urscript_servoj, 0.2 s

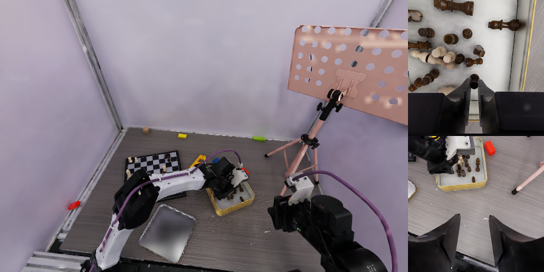R joints 18 35 59 -55 -2 -1, 183 -239 267, 80 29 -52, 34 -94 0, 45. L joints -49 124 96 -29 7 11, 324 -95 53, 25 -50 -83, -89 -46 1, 11. Camera -89 -22 828, 71 5 -71, 9 -100 3
servoj([0.3087, 0.6085, 1.0283, -0.9647, -0.0360, -0.0180]) # right
rq_move(123) # right
servoj([-0.8591, 2.1649, 1.6744, -0.5095, 0.1291, 0.1980]) # left
rq_move(222) # left

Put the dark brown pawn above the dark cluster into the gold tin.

rq_move(121) # right
servoj([-0.8690, 2.1754, 1.6476, -0.4713, 0.1292, 0.2010]) # left
rq_move(255) # left
